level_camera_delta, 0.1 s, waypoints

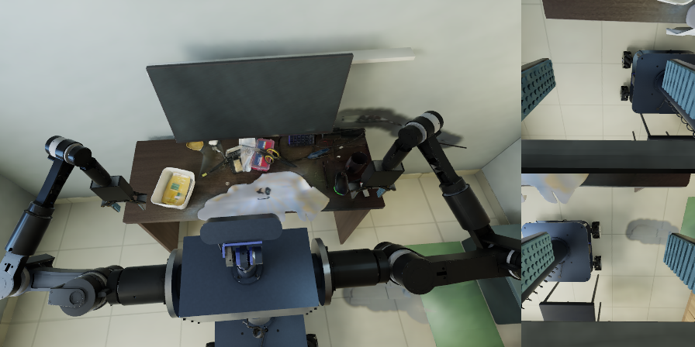R 359 947 450, -4 100 -1, 100 4 5, 84. L -500 995 426, 1 100 -2, 100 -1 8, 84. Camera 1247, -2 87 50, 100 2 0

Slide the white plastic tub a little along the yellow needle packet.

L504502508500500500462
